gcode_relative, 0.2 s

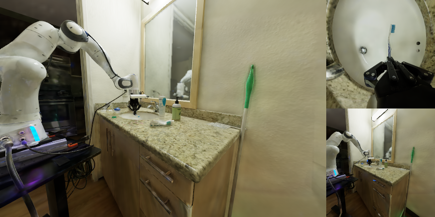R 588 -185 9, 3 -2 -100, -85 52 -3, 8. Camera -176 -797 202, 91 39 -14, 40 -92 3

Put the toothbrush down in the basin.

G91 G1 X22.6 Y8.2 Z-35.2 A1.2 B0.3 C-2.6 S0.0
